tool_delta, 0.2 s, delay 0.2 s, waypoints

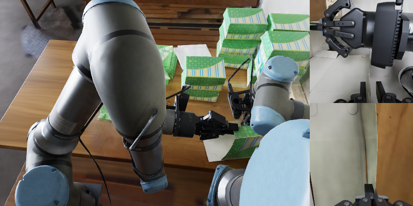R 303 700 401, 1 100 9, -7 -9 99, 2. L 208 573 309, 99 9 -8, 9 -100 1, 18. Camera 768, -3 81 58, 100 3 0

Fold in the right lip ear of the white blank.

R500500500500500501498 L495513471511492535482
